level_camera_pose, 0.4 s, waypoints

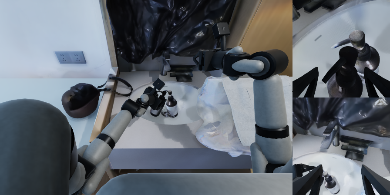R 215 285 497, -25 43 87, 96 1 27, 55. L 78 543 546, 63 46 63, 65 14 -75, 66. Base. Camera 538, 0 71 70, 100 0 0
R554571374475543587596501527055 L520636386563546563565514425066 B500500500

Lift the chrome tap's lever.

R549574378478540589597500524000 L513631380563546562565513425068
